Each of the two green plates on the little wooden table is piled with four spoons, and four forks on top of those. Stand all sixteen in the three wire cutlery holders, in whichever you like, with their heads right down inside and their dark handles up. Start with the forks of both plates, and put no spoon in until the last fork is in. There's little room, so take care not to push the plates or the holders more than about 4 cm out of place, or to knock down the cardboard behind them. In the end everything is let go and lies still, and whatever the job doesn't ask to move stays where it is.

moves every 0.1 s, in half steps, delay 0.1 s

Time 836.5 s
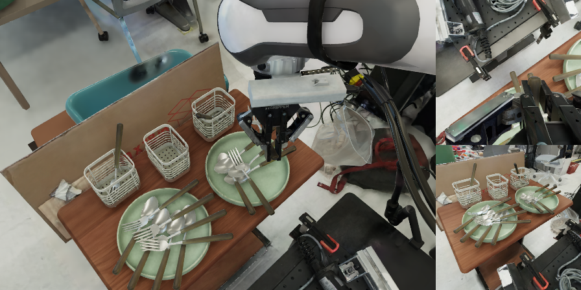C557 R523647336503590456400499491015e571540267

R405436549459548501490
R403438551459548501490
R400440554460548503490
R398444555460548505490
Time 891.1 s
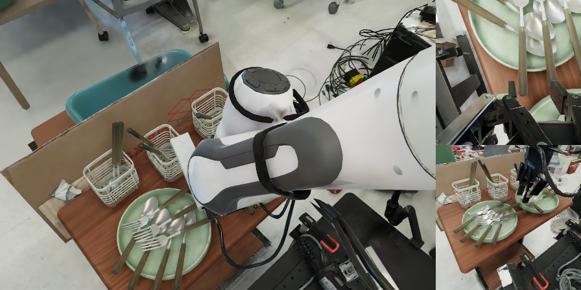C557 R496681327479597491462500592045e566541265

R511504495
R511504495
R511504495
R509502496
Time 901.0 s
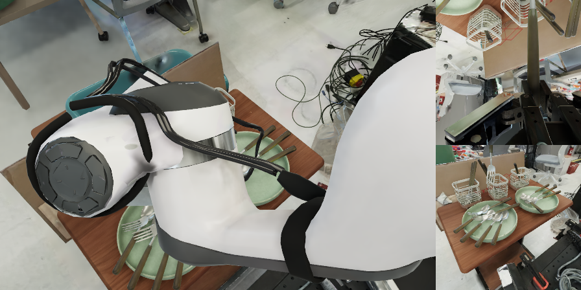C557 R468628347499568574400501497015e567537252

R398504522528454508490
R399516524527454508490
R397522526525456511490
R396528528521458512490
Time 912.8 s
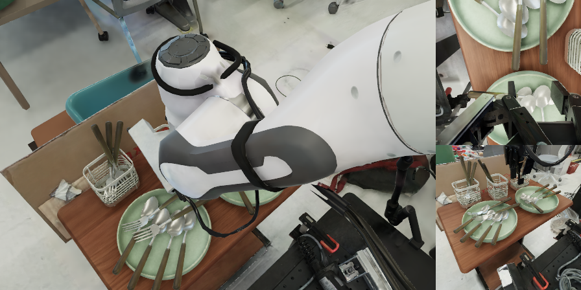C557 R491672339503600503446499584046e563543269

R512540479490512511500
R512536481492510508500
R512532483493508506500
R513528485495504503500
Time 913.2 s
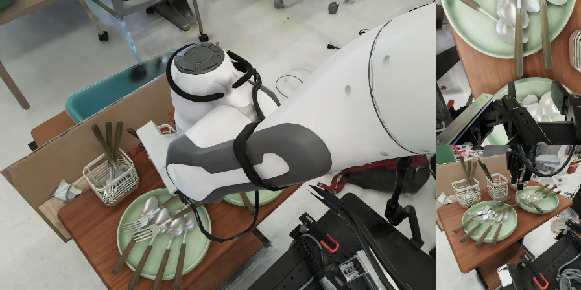C557 R491677339498600501451499587046e562544271

R513526485494504501500
R513522485
R513520487
R511520487
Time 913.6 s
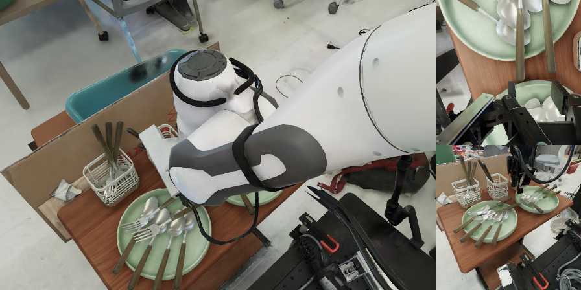C557 R491680338498600500452499587046e561545273

R511516487
R511512487
R511508487
R511506487
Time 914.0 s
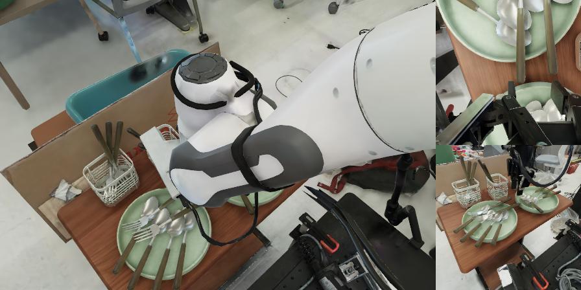C557 R491681338498600499452499588046e561545274

R509504488
R508502490
R504498493
R503496497
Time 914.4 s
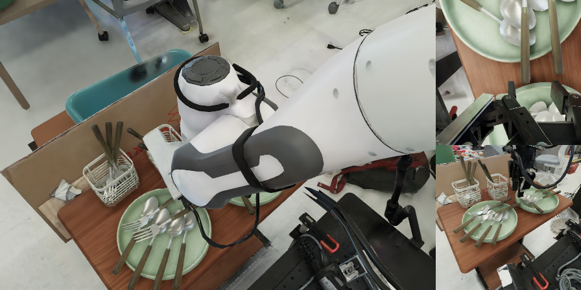C557 R492683337498600498453501588046e561545274

R501494498
R502494500
R502494500
R502494500
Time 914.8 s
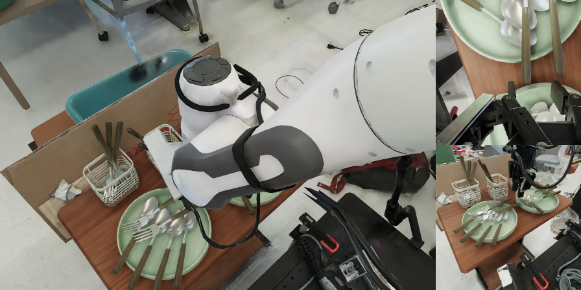C557 R492683337497600498453501588046e561545274

R501496498
hold
hold
hold
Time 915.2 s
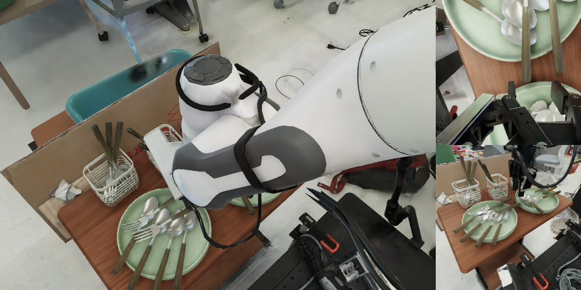C557 R493682337497600498453500588046e561545273

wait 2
R497528503500498500494
R493550506500498500494
R492564508
R490572511
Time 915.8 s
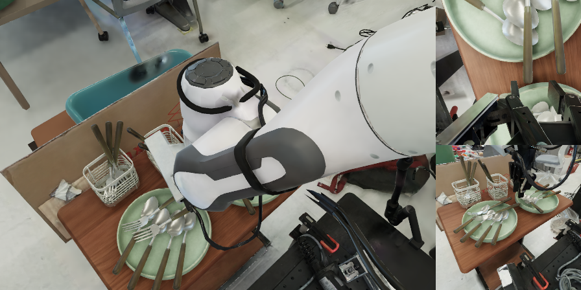C557 R493684336497600498453500588039e561545274

R493570512
R493560512
R491546512
R491538512
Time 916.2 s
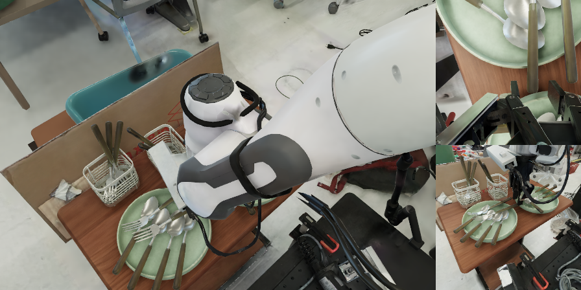C557 R493692336497600497453501588039e558548278

R489532515
R489532515
R489528515
R490528511
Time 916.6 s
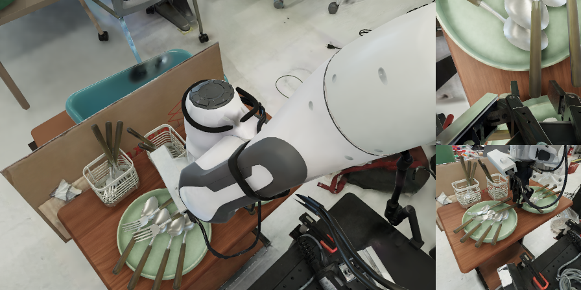C557 R493695336497600497452501588039e557550280

R494528508
R493526506
R493522506
R494520508
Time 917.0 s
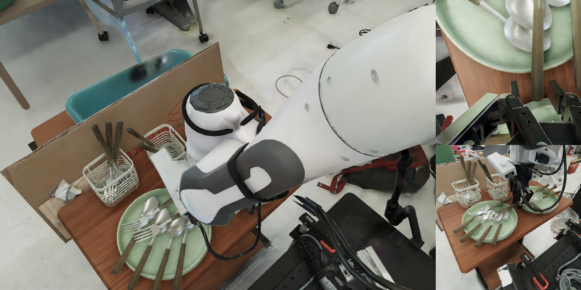C557 R493697336497600497452501588039e556550281

R494516508
R494516510
R494514510
R494514508
R494514508
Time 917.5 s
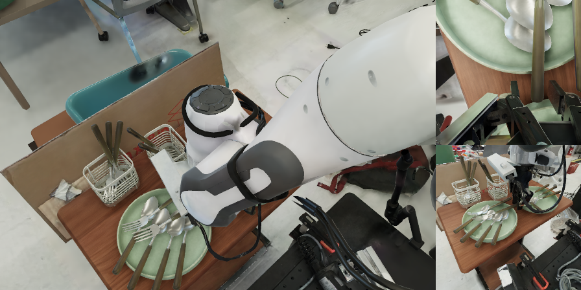C557 R493697336497600497451501587039e556551281

R493510506
R493506506
R495502505
R497498505
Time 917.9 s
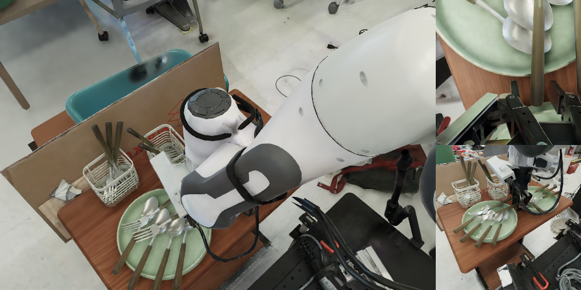C557 R493699336497600498452500588039e555552282

hold
hold
hold
R503498497
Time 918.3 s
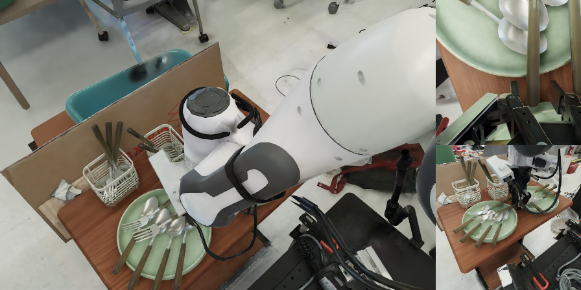C557 R492699337497600498452500588039e555552282

R503498497
R503498497
R503498497
R503498497
R503498497
R503498497
R503498497
R503498497
R501498498
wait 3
R501498498500498500461
R500498498500498500461
R500498498500498500464
R500496498500498500474
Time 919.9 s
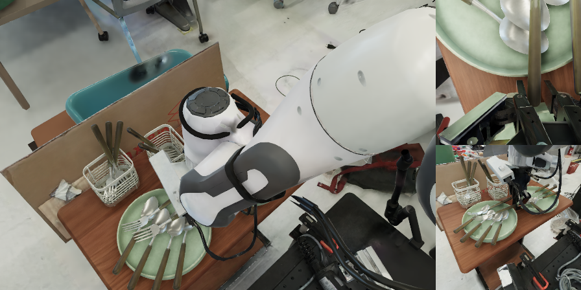C557 R492699337497600498452500588021e555552282

R500496500500498500484
R500496500500500500486
R502474501500500500486
R504454501500500500486
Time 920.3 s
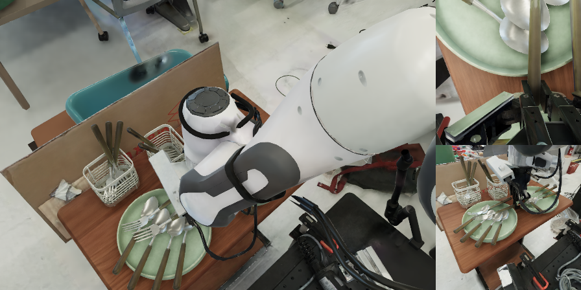C557 R492699337498600498452501588015e555552282

R507418503502494500490
R507392504502488500490
R505386503506474492490
R500392500509466488490
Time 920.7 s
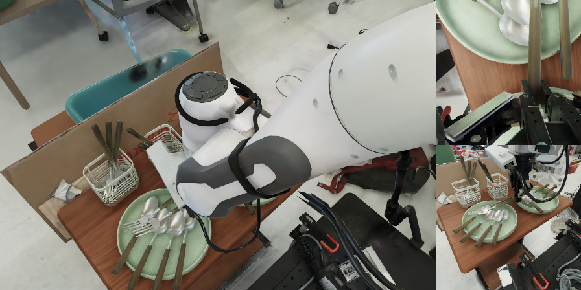C557 R493688338500600500449500586015e558548277

R492404502514458482490
R484416504516456480490
R476426510518454479490
R468430514520454479490
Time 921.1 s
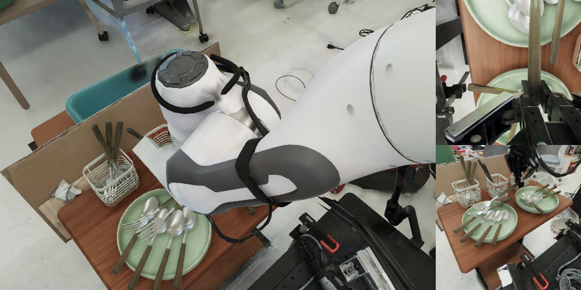C557 R493673338508599508433499574015e562543268

R463432517522454480490
R457434518522454480490
R453434517525454482490
R449436518525454482490
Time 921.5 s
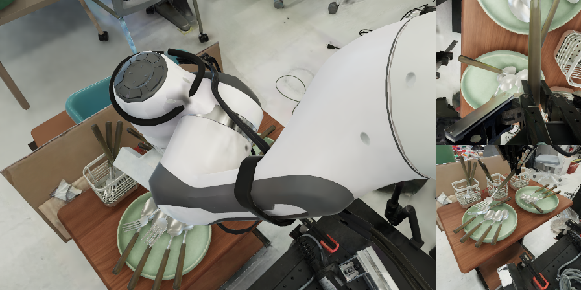C557 R489662340515596523418499557015e562541263

R447438519525454484490
R444438517525454486490
R442440517526454488490
R442440517526454490490
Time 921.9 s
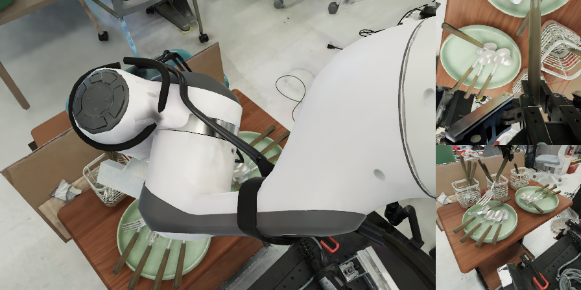C557 R482652342516590541407499538015e562540260

R438442516526452490490
R434446515527452492490
R427450515528450496490
R424454516528450498490
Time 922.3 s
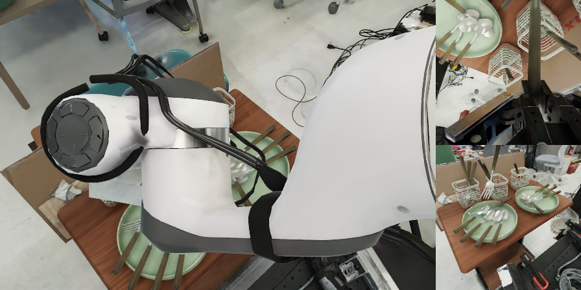C557 R475642345510581558401500517015e563539257

R423458514527450500490
R423462512527450502490
R420466510528452504490
R418472509526452506490
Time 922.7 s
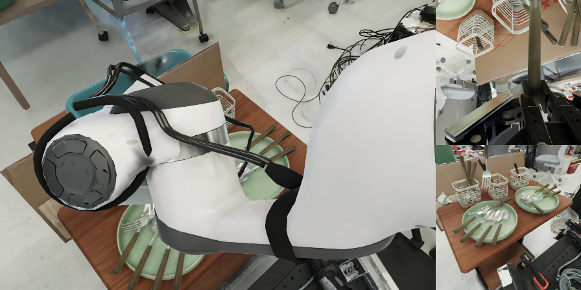C557 R465634349496570572400501493015e564539256

R416478509525454509490
R414484510523454511490
R411494513524454513490
R405504516522452513490
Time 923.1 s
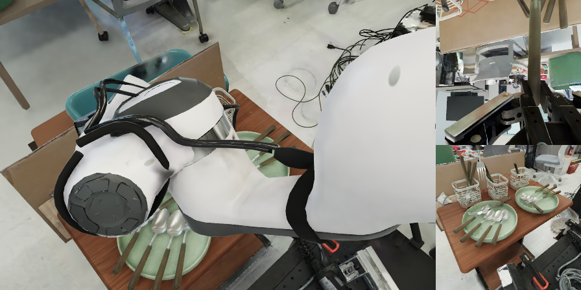C557 R454626350477556580404502471015e564539257

R399516517520452514490
R397526518516452515490
R398532520514454515490
R404536518509460514490
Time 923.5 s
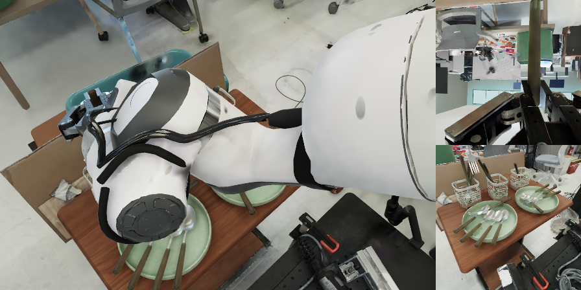C557 R443623353455539580414503450015e561541261

R419540515505468511490
R431544512500476508490
R440544508497482505490
R448544506495488503490
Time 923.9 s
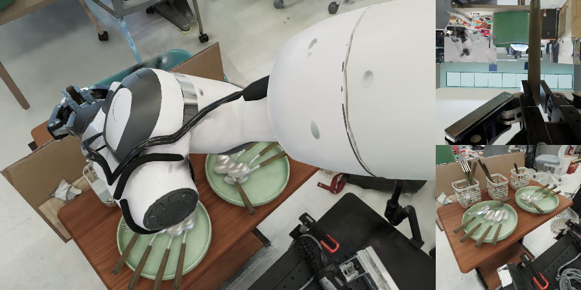C557 R433624355441529575422502438015e556544266

R456542506495492503490
R466544506494494501490
R474548504494496501490
R481552505494496499490
